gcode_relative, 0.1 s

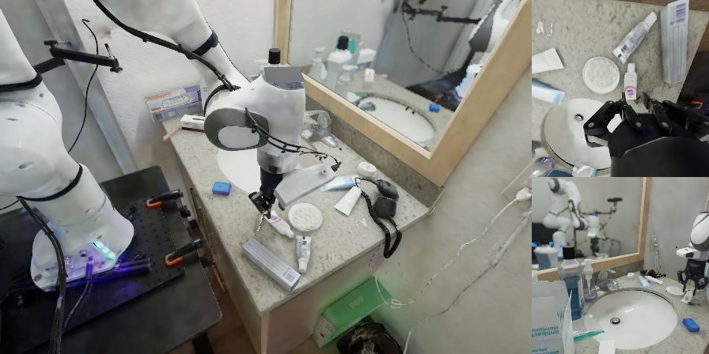R 404 -176 50, 1 -1 -100, -100 -8 -1, 41. Camera 167 -515 572, 37 61 -70, 86 -51 2

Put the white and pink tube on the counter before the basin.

G91 G1 X0.6 Y-0.8 Z-3.3 A0.0 B0.0 C0.1 S41.1
